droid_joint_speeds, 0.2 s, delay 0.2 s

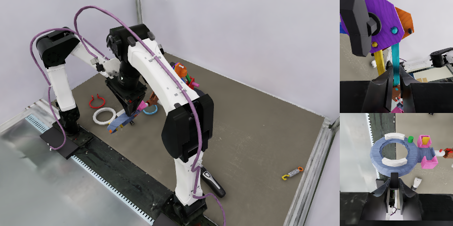R joints 71 98 115 -90 -10 -15, 81 -5 274, -12 32 -94, 99 -3 -13, 16. L joints -19 95 40 61 57 -73, 300 30 228, 23 -97 6, -37 -3 93, 11. Camera -230 -399 776, 54 42 -73, 60 -80 -1

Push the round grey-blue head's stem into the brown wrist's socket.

[-0.07, 0.03, 0.03, -0.01, -0.02, -0.07, 1.00, 0.00, 0.00, 0.00, 0.00, 0.00, 0.00, 1.00]
